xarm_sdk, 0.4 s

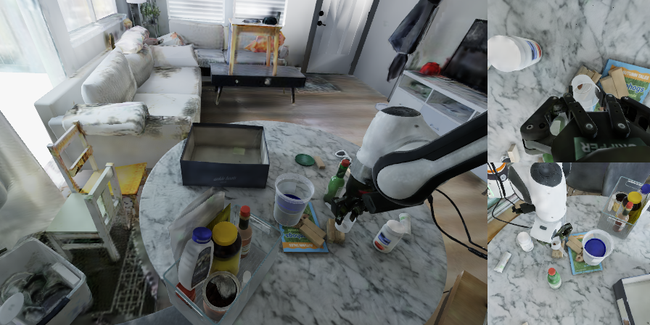R 452 -70 78, -2 0 -100, 43 90 -1, 45. Camera 339 478 607, 57 -55 -61, -65 -75 8
arm.set_servo_cartesian([452.4, -70.3, 77.8, -179.4, -0.8, 154.2])
arm.set_gripper_position(435)

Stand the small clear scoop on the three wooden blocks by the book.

arm.set_servo_cartesian([463.0, -72.6, 63.5, -179.9, 0.1, 154.1])
arm.set_gripper_position(48)
